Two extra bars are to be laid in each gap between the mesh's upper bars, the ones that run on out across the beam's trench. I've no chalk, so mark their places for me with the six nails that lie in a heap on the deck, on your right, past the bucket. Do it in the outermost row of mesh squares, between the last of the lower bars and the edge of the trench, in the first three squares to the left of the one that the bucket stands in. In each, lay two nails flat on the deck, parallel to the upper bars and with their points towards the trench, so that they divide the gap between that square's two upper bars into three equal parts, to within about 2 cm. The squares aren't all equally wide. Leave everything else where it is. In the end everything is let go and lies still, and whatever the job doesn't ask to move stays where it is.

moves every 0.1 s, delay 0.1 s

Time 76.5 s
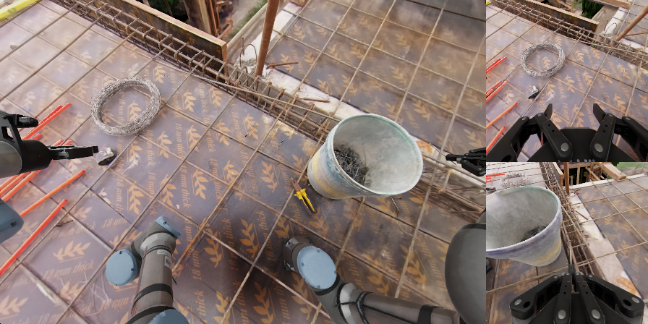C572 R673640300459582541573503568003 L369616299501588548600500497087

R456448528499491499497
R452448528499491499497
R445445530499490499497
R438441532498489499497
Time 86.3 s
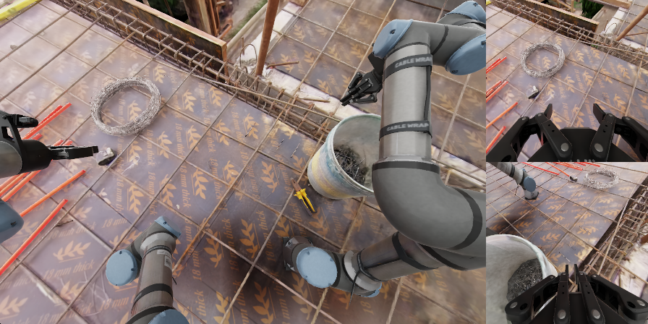C572 R591637352446584488488507599015 L369616299501588548600500497087

R540451461504521502500
R545449455505523502500
R549446450505526502500
R538457460504520502500
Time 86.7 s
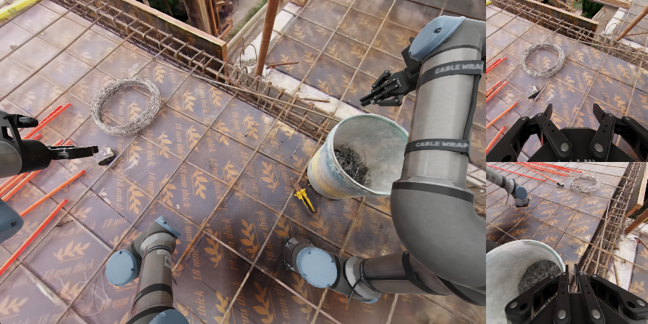C572 R602624341444583502509503600015 L369616299501588548600500497087

R539457458504521502500
R540457456504521502500
R545453451505523502500
R549449447505525502500
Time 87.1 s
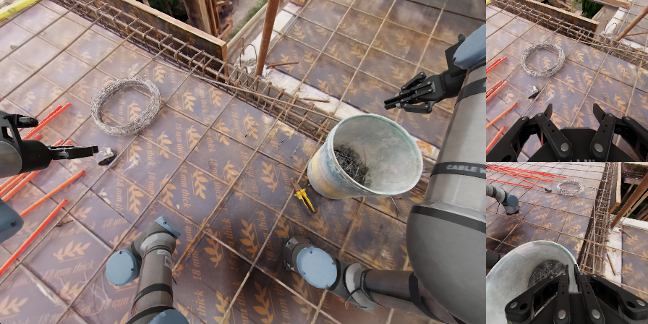C572 R612614331444582515526500596015 L369616299501588548600500497087

R538460458504520502500
R539459456505520502500
R540458455505521502500
R532466464504517501500
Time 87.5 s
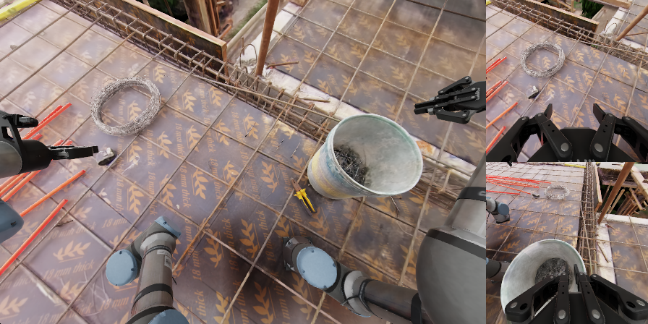C572 R622604320447580528543497590015 L369616299501588548600500497087

R523475473503512501500
R513484484502507500500
R506491491501503500500
R502494495
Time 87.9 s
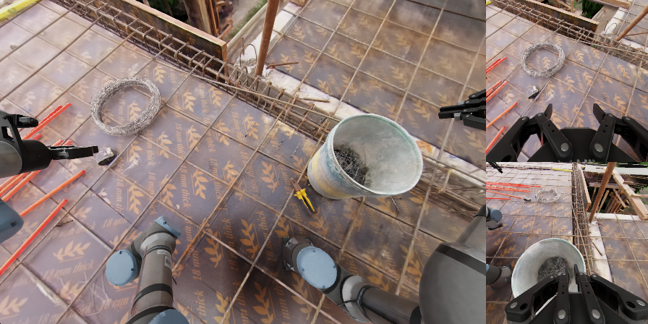C572 R628599314449579535552496585015 L369616299501588548600500497087

R500496497
R499496498
R499497499
hold
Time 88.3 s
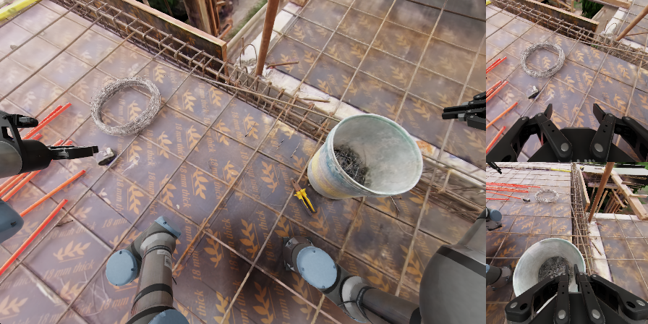C572 R628598313450579535552496585015 L369616299501588548600500497087

hold
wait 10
R504505501
R515517502500502500500
R531534503501505501500
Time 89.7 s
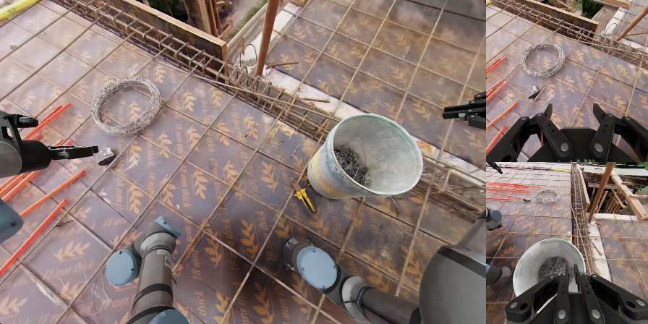C572 R628598313449579535552495585015 L369616299501588548600500497087

R550556503501508501500
R568579499502510502500
R584601492503513502500
R568584491503510502500
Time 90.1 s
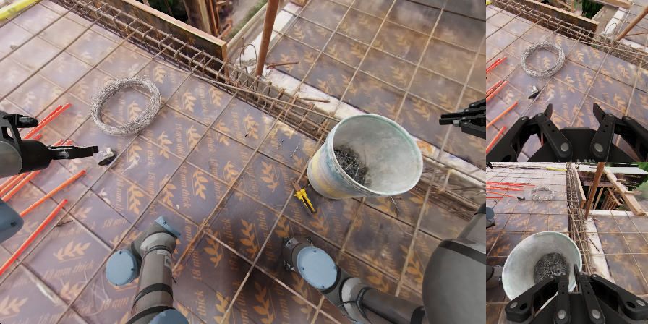C572 R641612314451578539558495581015 L369616299501588548600500497087

R575599480503512502500
R578612468503514502500
R562592471503511501500
R566607458503513501500
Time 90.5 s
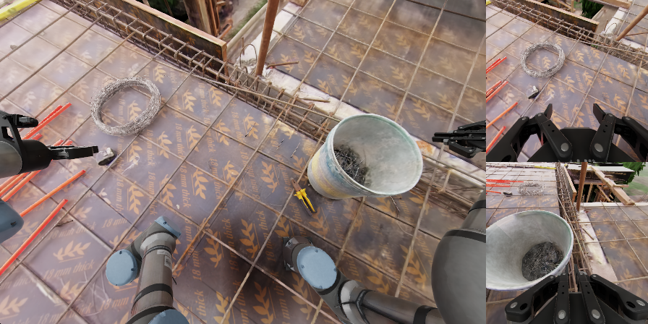C572 R659637309455576546566494575015 L369616299501588548600500497087

R564619444504515501500
R550596452503512501500
R547607439503514501500
R540612429504514501500
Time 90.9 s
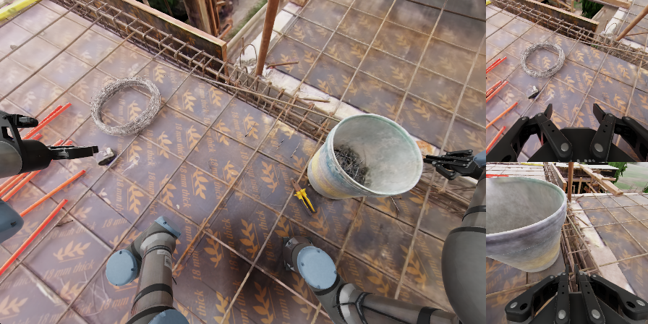C572 R673662298459574553574492567015 L369616299501588548600500497087

R530589441503511501500
R524594432503512501500
R516593429503513501500
R510593425504513501500
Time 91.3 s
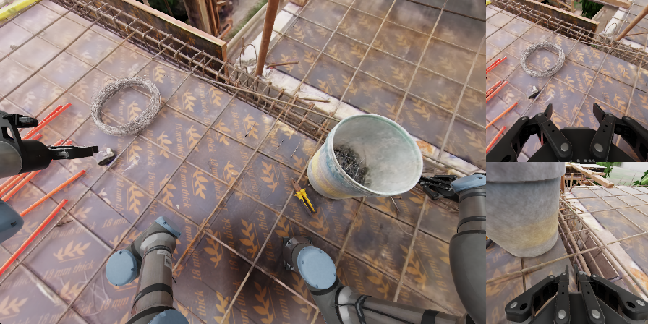C572 R680683284464573558580492560015 L369616299501588548600500497087

R503586427504513500500
R498572436503511500500
R496553451502508500500
R496534468501505500500
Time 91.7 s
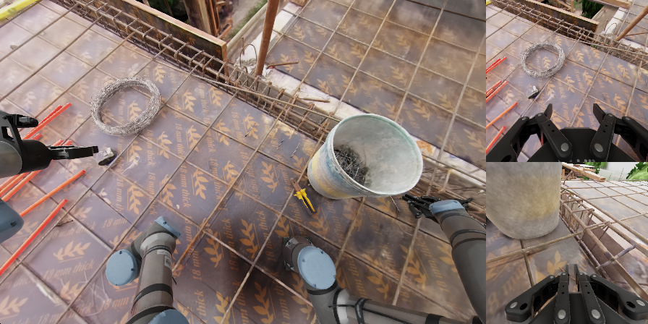C572 R681706265471571564586490550015 L369616299501588548600500497087

R497519481501503500500
R499509490
R499504495
R500502498
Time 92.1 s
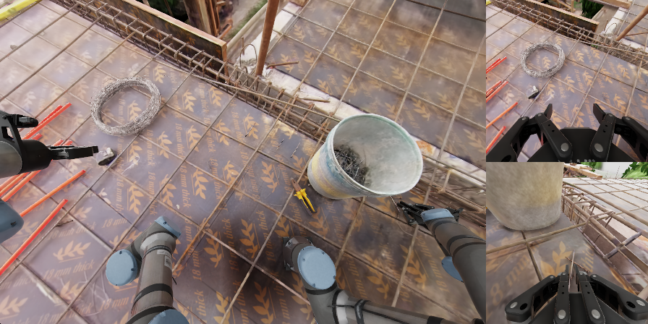C572 R680710261472571565587490548015 L369616299501588548600500497087

hold
hold
hold
hold
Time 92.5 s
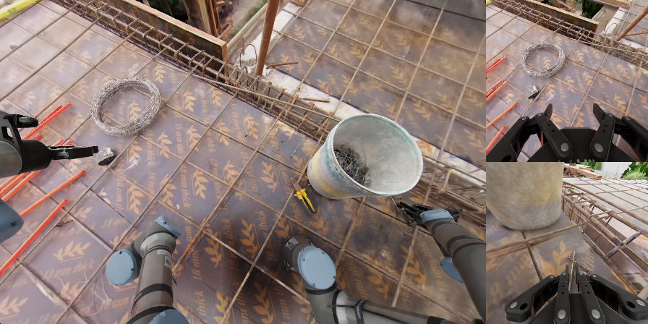C572 R680711260472570566587490548015 L369616299501588548600500497087

hold
R499500504499503499500
R497501507498506497500
R497502509497507497500
R496501511496509496500
R496501511496509495500
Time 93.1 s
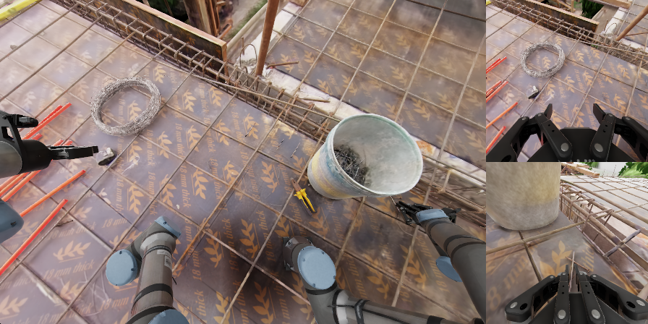C572 R680711262477572565589489544015 L369616299501588548600500497087

R496501511496510495500
R497501509497508496500
R499502507498508496500
R500503505498507497500
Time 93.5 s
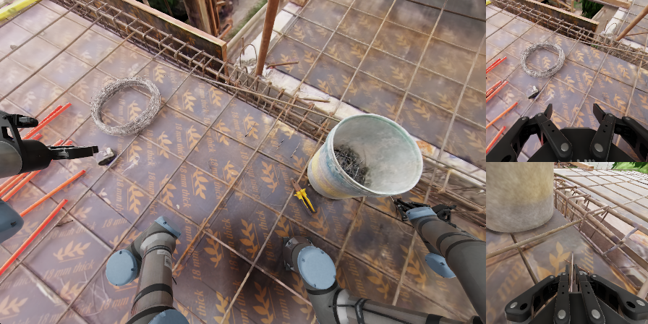C572 R679712264484575565592487537015 L369616299501588548600500497087

R500504504498507497500
R501505503498507497500
R501505503498506497500
R501505502498504497500
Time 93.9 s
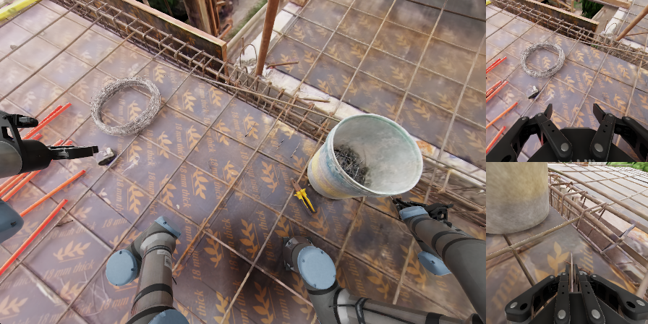C572 R679713265490576564594486532015 L369616299501588548600500497087

R501505502499503498500
R500505501
R500505501
R500505501
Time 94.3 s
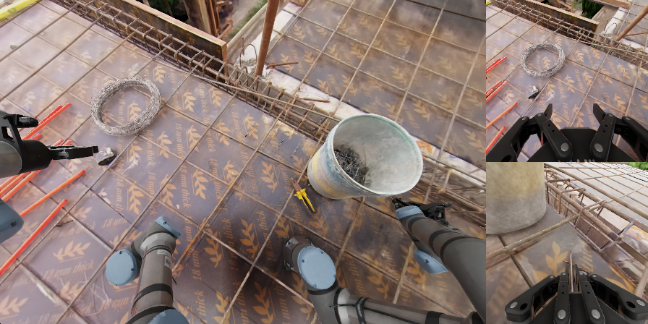C572 R679715265492577564594484530015 L369616299501588548600500497087

R500504501
R501504501
R501504501
R501504501
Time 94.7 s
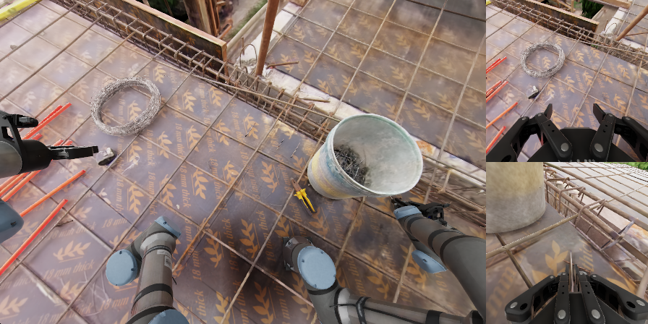C572 R679716265493577564594484530015 L369616299501588548600500497087

R501504501
R501503501
R501503501
R501503501
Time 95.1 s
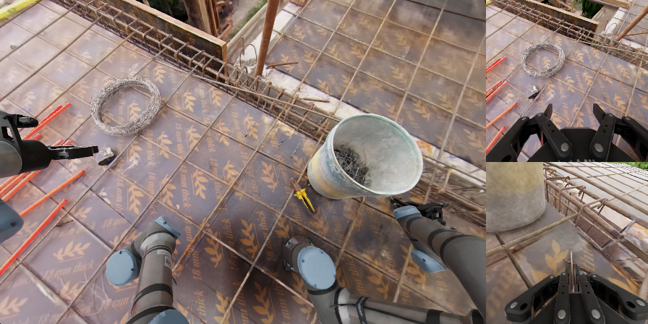C572 R679717265492577564594484530015 L369616299501588548600500497087

R501502501
hold
R501500501500500500485
R501500501500500500485
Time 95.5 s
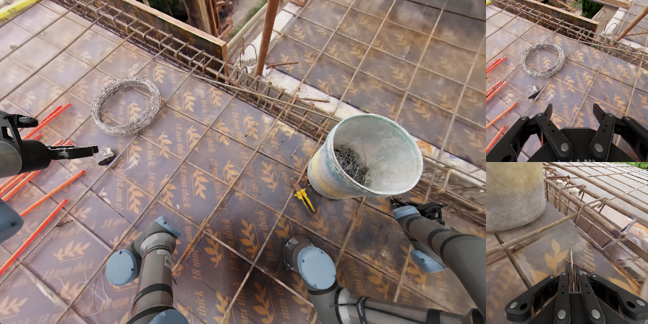C572 R679717265493577564594484530015 L369616299501588548600500497087

R501500501500500500485
hold
hold
hold
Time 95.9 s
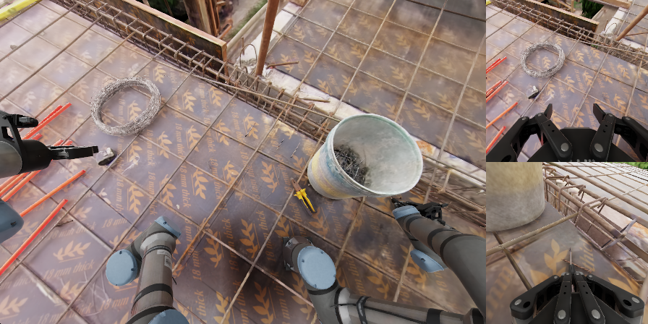C572 R680717266493577564594484530003 L369616299501588548600500497087

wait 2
R500494500
R500488500
R499474499
R498461498
R491444493494502504497
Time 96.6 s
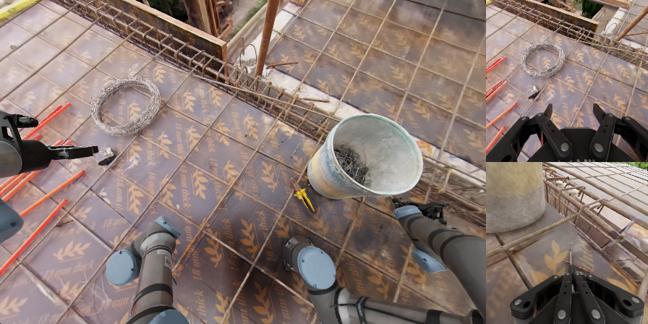C572 R680714266492577564594485530003 L369616299501588548600500497087

R485431488489504509497
R479422483483506512497
R474417480480508513497
R478435483484506510497
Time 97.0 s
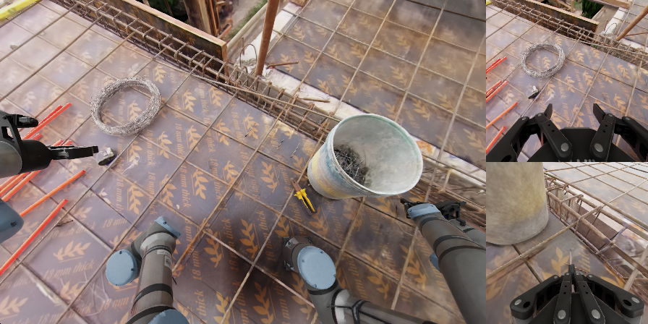C572 R677700263489581558596493528003 L369616299501588548600500497087

R476434482483507508497
R474432480483508507497
R471426478481510505497
R469420476480511504497
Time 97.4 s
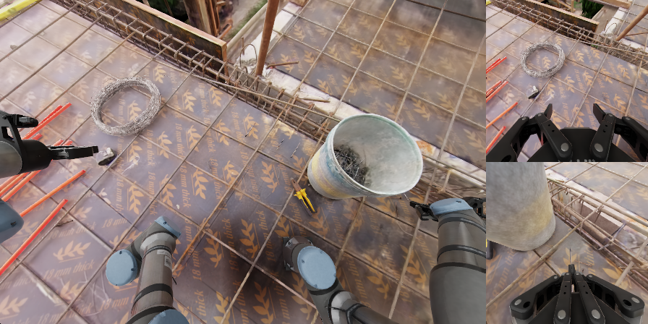C572 R670682259485588545598506521003 L369616299501588548600500497087

R475437481485509502497
R473436482485510500497
R471434483486511499497
R465428485486512497497
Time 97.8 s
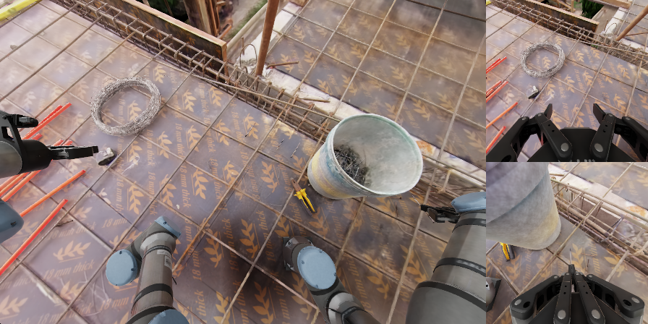C572 R664666254486593533599510512003 L369616299501588548600500497087

R460422487486514496497
R455420492487515494497
R464439495491512494497
R462439498492512493497
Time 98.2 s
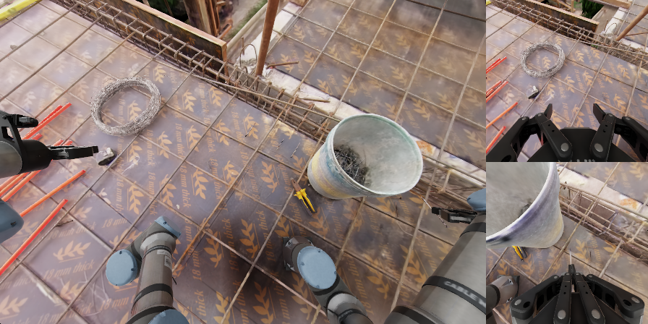C572 R654648252493597523600508499003 L369616299501588548600500497087

R458441503494512492497
R452437509495513491497
R446435516497514489497
R442435521499515488497
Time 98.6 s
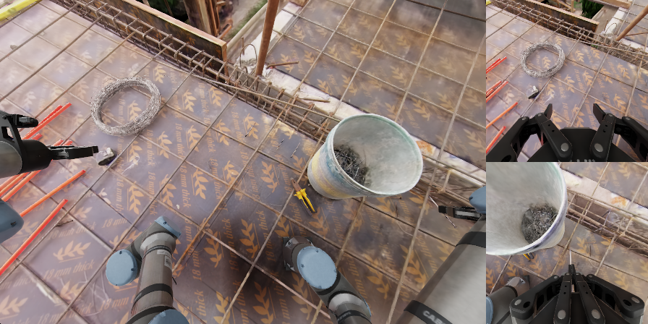C572 R644633253501598518599501489003 L369616299501588548600500497087

R439437526502515488497
R453453521503512491497
R451454523505512491497
R450455526507512491497
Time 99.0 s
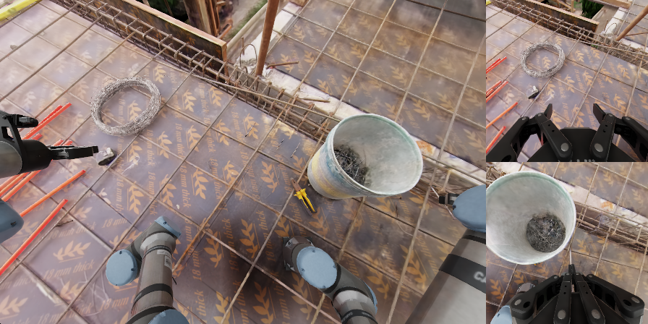C572 R631620260512598518597492477003 L369616299501588548600500497087

R444452531510513490497
R439450536513513491497
R436448538515513492497
R435448540518513493497
